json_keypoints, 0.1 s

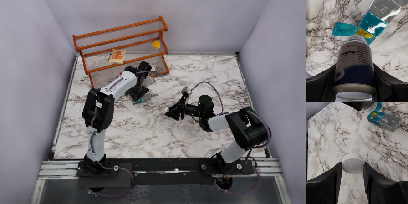R 270 -50 102, 33 93 -15, 84 -36 -42, 39. L 371 153 80, 24 10 -96, -70 -67 -25, 49. Camera -155 47 962, 49 -2 -87, -1 -100 1
{"right": {"points": [231.1, -162.1, 119.5, 245.9, -39.6, 114.2, 294.8, -60.5, 89.7]}, "left": {"points": [341.7, 140.4, 195.8, 346.8, 129.3, 71.5, 395.0, 176.1, 88.6]}}

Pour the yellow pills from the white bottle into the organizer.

{"right": {"points": [231.1, -162.1, 119.6, 251.7, -42.1, 111.2, 288.9, -58.1, 92.5]}, "left": {"points": [340.6, 135.9, 189.8, 354.6, 118.7, 68.7, 374.0, 169.9, 76.3]}}
